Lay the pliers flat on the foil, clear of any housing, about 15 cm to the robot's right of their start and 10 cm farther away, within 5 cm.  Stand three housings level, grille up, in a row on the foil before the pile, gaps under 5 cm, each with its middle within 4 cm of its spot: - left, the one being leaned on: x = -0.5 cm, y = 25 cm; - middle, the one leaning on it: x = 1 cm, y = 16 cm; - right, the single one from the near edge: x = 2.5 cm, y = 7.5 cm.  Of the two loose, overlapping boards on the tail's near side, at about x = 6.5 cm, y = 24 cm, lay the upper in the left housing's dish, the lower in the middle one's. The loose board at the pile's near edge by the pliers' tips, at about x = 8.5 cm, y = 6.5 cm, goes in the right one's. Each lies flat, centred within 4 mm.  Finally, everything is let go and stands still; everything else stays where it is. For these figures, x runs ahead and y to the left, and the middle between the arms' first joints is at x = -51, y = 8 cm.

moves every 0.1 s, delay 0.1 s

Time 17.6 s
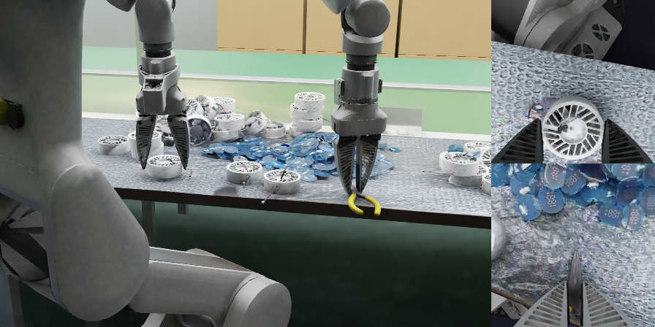C520 R548629555500600499598500522016e528522485 L452627585500600509400500503078e390483583

R522480497501478498500 L536494513500498500500
R528488495501475498500 L543499514
R529493495501473497500 L537505512499499501500
R528495495502473498500 L526510507499499501500e527514499
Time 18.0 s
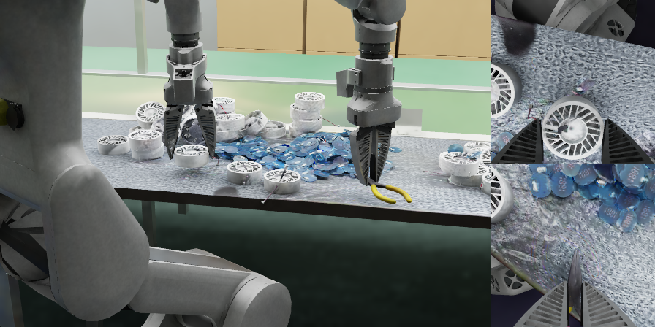C520 R557624553503600500586497551016e534515479 L467624591501600509400501500078e400483582

R528496494501474498500 L515512503
R529496492501474498500 L508514500
R528496493501474498500 L505510499
R529497492501474498500 L504506498
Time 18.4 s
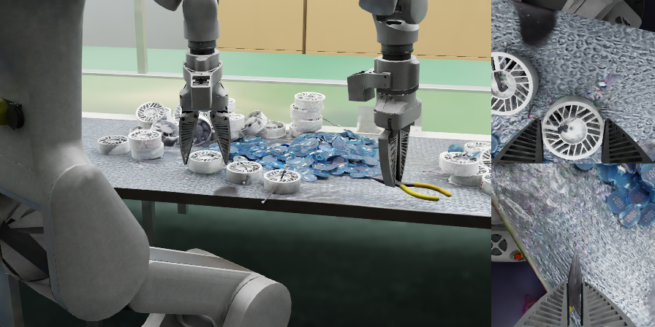C520 R568624550506600503561494579016e539512471 L473629593500600509400500499078e407487582

R530498492501474498500 L502502498
R530499491501474498500 L502500498
R526508491500475498500 L501500498
R523516491500475498500 L501500498
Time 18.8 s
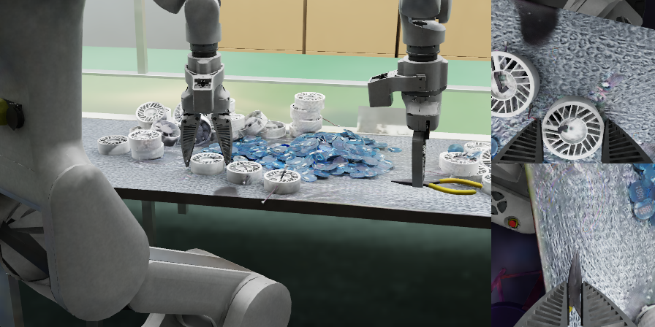C520 R580623548508599507527491596016e541513467 L474630593500600509400500499078e408488582

R514518493500482499500 L501500498
R507516495500488499500 L501500498
R504511497500494500500 L500500498
R502507498e497511503 L500500498
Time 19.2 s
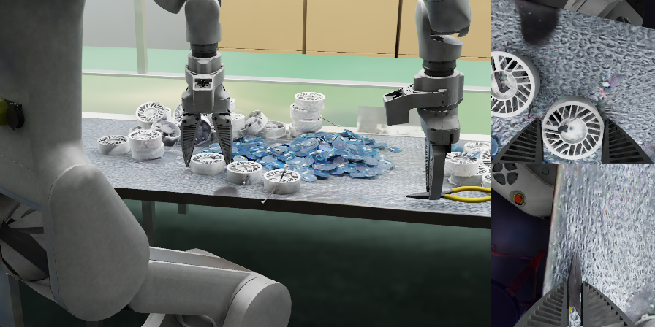C520 R585629546508599509505490599016e540519467 L474630593500600509400500499078e408488582

R501504499 L500500498
R499503498 L500500498
hold
hold
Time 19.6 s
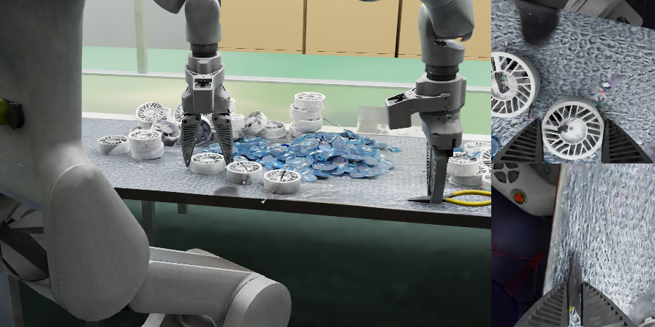C520 R586630545508599509504490599016e539521468 L474630593500600509400500499078e408488582

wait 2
R500499499499500499524 L500500499500500500516
R501498500500501499524 L500499499500500500516
R502491500500501500516 L500492500500500500511
R502485500 L500486501
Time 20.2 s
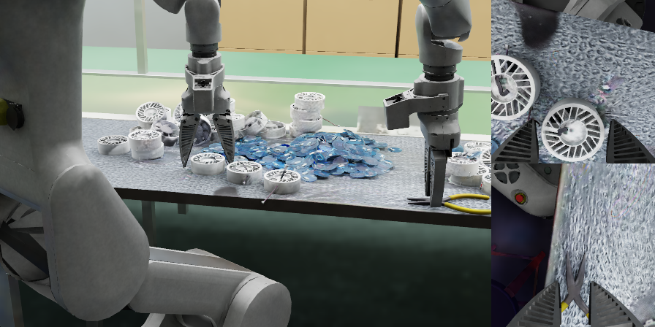C520 R585630545508599509504491600038e540520468 L474630592500600508400500499092e408488582

R499476503500498500500 L504476504499497500500
R495470505501495500500 L507469505498495500500
R477476515501491500495 L527477517497492500495
R462485522500488500495 L544488525496489499495
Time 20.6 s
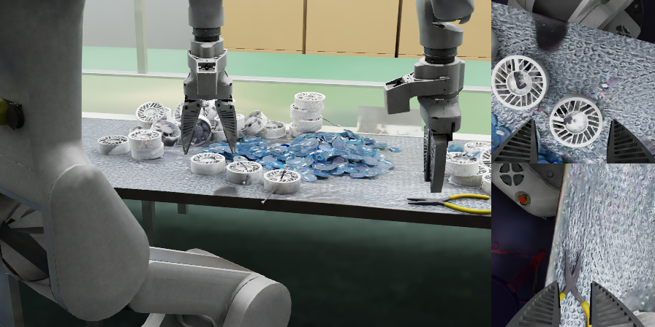C520 R583622546507599509499491600038e541515467 L477621593500600505400500494092e408485581

R451492529500486501494 L539502520496491500494
R448496532500485501494 L525509512497493501494
R445498534501485501494 L514509506498496501495
R443498534501485501494e489504519 L509507504499499501494
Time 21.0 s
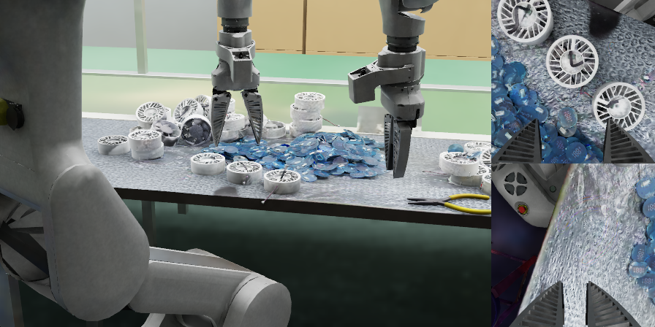C520 R565620556504599510482491598028e539512471 L491620600501600500402501482082e419490578

R444498533500485500494e487507522 L504503502500500501494e512499494
R443504527499485501494 L501501500500500500494e509494494
R443506527499485501500 L503496503501500500494
R447506527499486501500 L503496503501500500494
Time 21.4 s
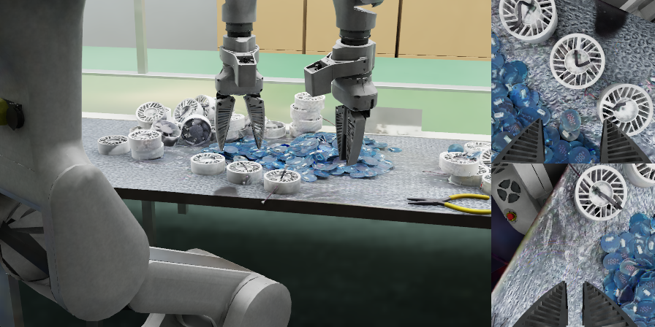C520 R544619569502599511462490592019e534513479 L492622600500600499402500481073e423491577

R459506521499489501500 L501498502501500500494
R470505515500492500500 L500498501501500500494
R481504509500496500500 L500499503501500500494
R485502507 L500500503501500500494
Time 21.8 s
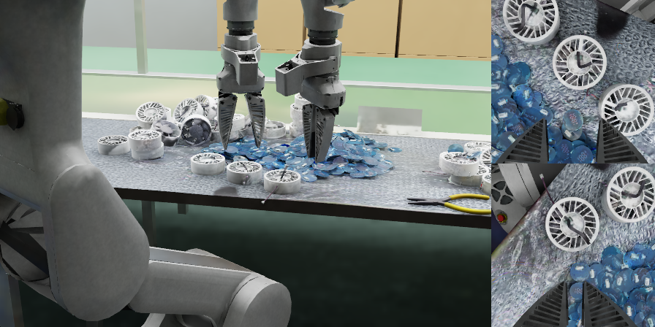C520 R530620577500599511451491586019e527516487 L492621600500600499402500482063e424490576

R492502503 L499500502500500500494e505495496
R496501501 L500500501500500500494e505495496
R497501501 L504497499500501499494
R497501500 L502499498500500500494
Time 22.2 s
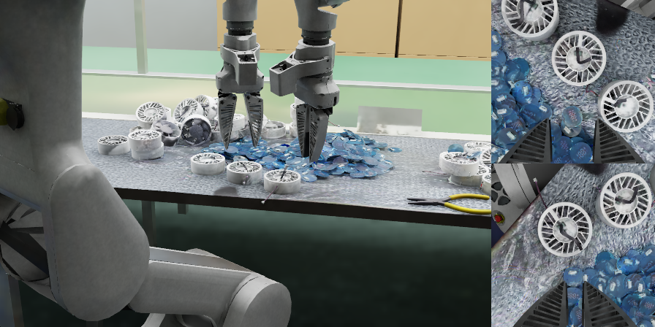C520 R528620578500599511450491586019e526516488 L492621601500600500402500482054e425489575

R497501500 L498502500500500501494
R498500500 L498501501500500500494
L498501499500500500494
L500500499500500500495
